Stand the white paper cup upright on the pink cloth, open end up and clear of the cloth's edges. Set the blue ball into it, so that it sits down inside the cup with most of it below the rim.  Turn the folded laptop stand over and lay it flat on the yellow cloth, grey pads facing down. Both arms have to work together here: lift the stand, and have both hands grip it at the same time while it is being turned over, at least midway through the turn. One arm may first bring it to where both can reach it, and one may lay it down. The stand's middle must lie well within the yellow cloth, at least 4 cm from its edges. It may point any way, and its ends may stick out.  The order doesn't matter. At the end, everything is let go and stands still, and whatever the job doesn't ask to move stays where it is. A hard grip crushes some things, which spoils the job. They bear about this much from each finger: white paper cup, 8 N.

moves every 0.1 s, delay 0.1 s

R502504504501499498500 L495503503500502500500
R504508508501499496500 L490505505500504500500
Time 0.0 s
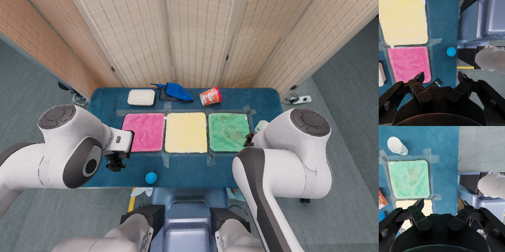C566 R558646279500600500495500400085e550560161 L433648283501600497496497400085e426560167

R509517516502497490500 L478512511500508500500
R514526523503495485500 L466518516500512500500
R513527520501496487500 L467519515499511500500
R514532522501497486500 L463523516498512501500
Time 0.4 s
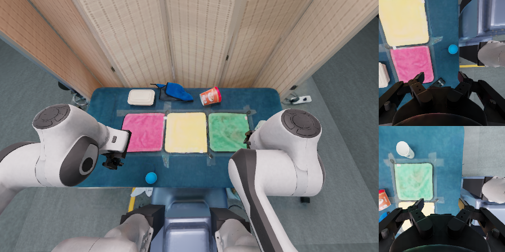C566 R559648284508600505499505400085e549559163 L428649286502600499490500401085e425560169

R517533525501497485500 L462525518498513501500
R519534529502497482500 L458525521499515501500
R514528522501498486500 L466520517498512501500
R513529523501497487500 L464520518498512502500
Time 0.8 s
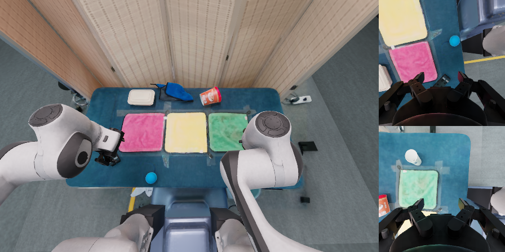C566 R563655290522597508504507400085e547556172 L419655290502600500478500402085e424557176

R515529525501497486500 L462520520498514502500
R517531528502496484500 L458522522499515502500
R513527523501498487500 L465519518499512502500
R511529524501497488500 L463520518498512502500
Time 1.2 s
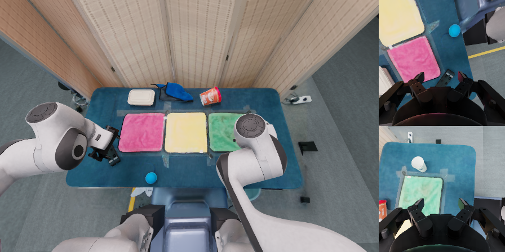C566 R568662297535593511509509401085e545554182 L410660295502600500466501406085e422555184

R513529528501497486500 L461521519498514502500
R515530532502496485500 L456523522498516502500
R510527527501498489500 L463520518498512502500
R509529529500498490500 L462521518498512502500
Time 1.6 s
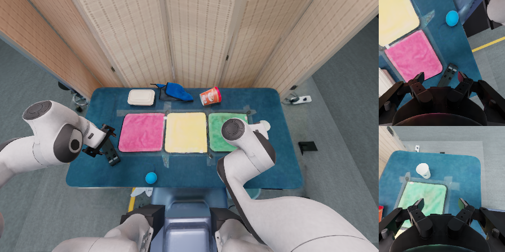C566 R571668302548587515514509401085e545553191 L402664300502600501456502410085e421554191

R511530532501497488500 L462522520498514502500
R513532535501497485500 L458524522499516502500
R510528527500498489500 L466520518498512501500
R510530528500499489500 L466522519498512501500
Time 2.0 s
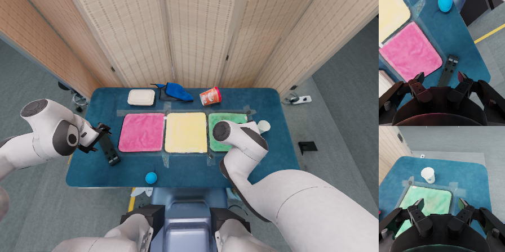C566 R575675309559578518519508402085e548554206 L389669305501600501444501417085e420553203

R512529530500498487500 L466522521499513500500
R515530533501498484500 L463524524499515499500
R510527527500498488500 L470521519499511499500
R508529528500498488500 L469522519499510499500
